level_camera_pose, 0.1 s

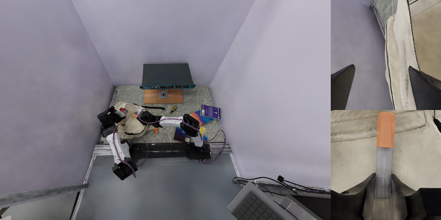R -196 866 409, -74 53 42, 49 -2 87, 22. L -397 760 428, -3 38 92, 59 75 -29, 80. Camera 975, 2 86 51, 100 -3 0
R451716352426553542549498587022 L401690357497538592559575471080

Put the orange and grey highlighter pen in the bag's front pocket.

R445710354416542534537500593000 L401690357497538593559575471080
